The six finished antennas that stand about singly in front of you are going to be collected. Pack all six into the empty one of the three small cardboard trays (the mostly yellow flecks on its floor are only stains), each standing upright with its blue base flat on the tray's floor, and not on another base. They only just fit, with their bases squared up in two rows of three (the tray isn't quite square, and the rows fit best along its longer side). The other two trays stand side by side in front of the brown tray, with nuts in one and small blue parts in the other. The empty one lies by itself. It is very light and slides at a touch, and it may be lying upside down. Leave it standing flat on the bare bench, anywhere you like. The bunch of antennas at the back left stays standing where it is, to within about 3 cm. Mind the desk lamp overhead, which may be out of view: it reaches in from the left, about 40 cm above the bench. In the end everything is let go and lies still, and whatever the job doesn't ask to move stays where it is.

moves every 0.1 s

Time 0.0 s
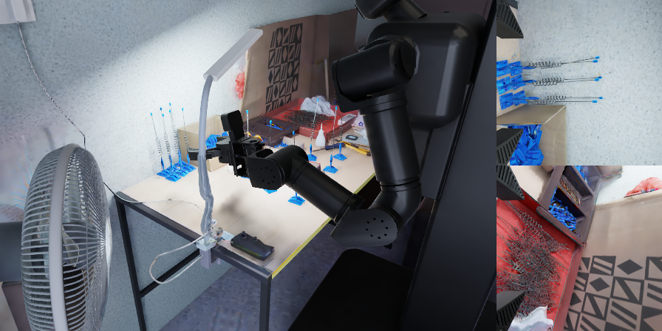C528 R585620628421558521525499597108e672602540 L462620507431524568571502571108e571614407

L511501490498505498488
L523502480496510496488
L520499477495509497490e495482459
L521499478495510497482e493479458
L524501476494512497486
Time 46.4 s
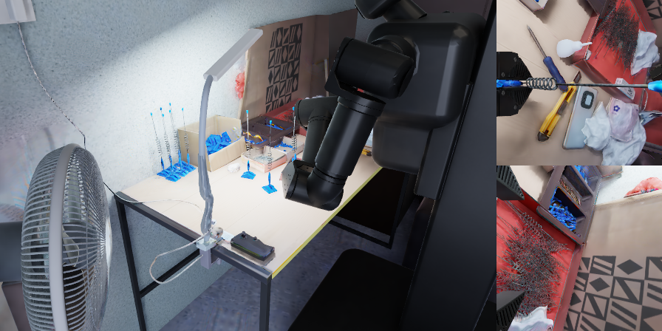C528 R585620628421558521525499597108e672602540 L582639552524567571596493474008e539616436

L482479476504497499493e485495469
L482486477503497499493e481492469
L480486479504497500493
L480487478504497499493
L482488478503497499493
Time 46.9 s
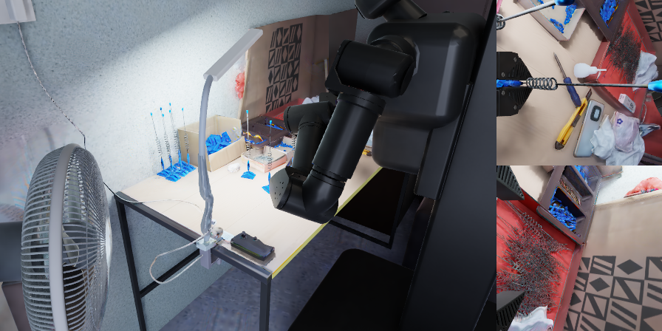C528 R585620628421558521525499597108e672602540 L570636539519566573598493480008e532612419

L482488478503497499493
L482487477503497499493
L482488478503497499493
L483488479503498499493
L483489478502498499493
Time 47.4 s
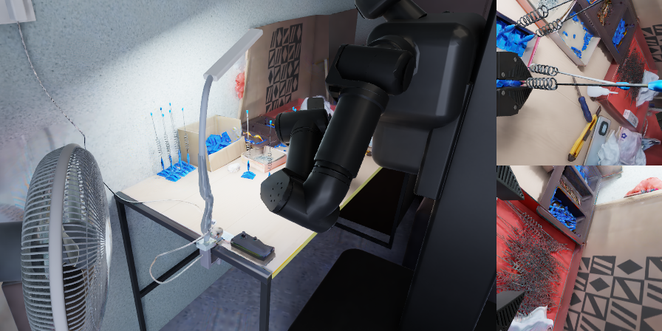C528 R585620628421558521525499597108e672602540 L557636525514566574599493487008e527602399

L485489480503497500493
L493489489503499500493
L497490491502500499493
L495488492503499499493
L495490492503499499493e492479484
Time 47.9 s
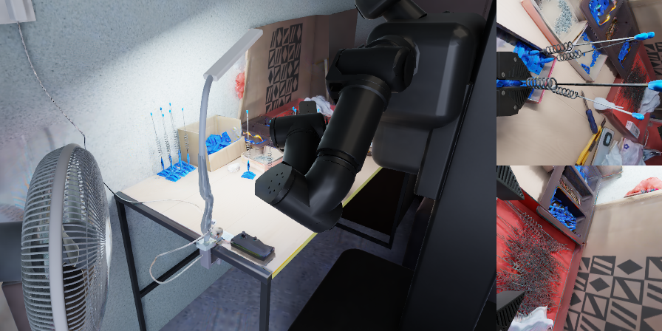C528 R585620628421558521525499597108e672602540 L549635517511565575599493491008e525592387

L499490494503500499493e492481488
L499492495
L500492497
L501491498502500499493
L501491499
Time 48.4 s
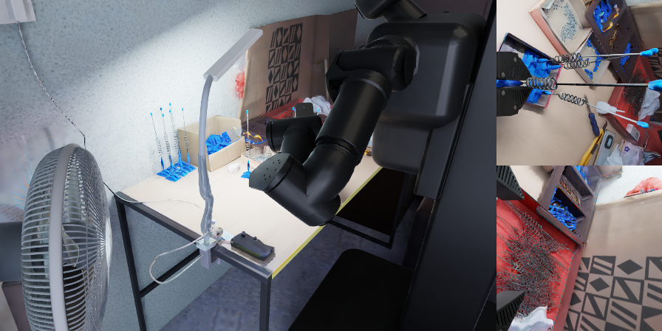C528 R585620628421558521525499597108e672602540 L546635513510565575599493492008e522585383

L501491499
L502491499503500499493
L504492501
L505492503
L504491504
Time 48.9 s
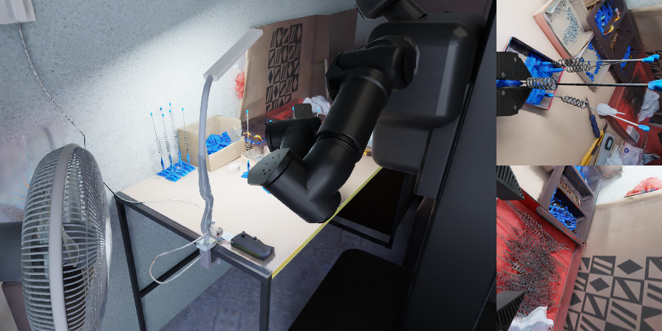C528 R585620628421558521525499597108e672602540 L545635512510565575600493493008e521582381

L504491504
L505492504
L506492504
L505493503
L504495502
